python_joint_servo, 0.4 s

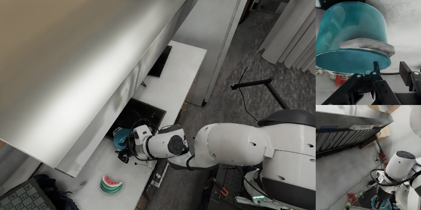R joints 46 30 -40 -124 -34 202 46, 697 183 284, 74 13 -66, -18 98 0, 37. Camera 410 357 1065, 24 -51 -83, -90 -43 0
arm.servo_j([0.809, 0.518, -0.696, -2.170, -0.586, 3.521, 0.809])
arm.gripper.move(0.037)

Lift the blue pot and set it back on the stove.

arm.servo_j([0.941, 0.281, -0.802, -2.305, -0.600, 3.396, 0.737])
